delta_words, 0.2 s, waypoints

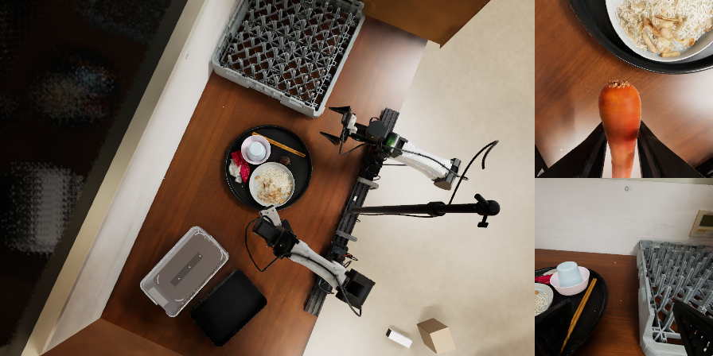R 222 1325 337, -93 12 35, 35 -5 94, 94. L 28 1393 -57, -11 98 19, 89 2 45, 29. Camera 1511, 0 100 9, 100 0 0

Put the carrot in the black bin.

R right 0 L left 33 up 5 near 61 tipaway 3 cw 2 close 10
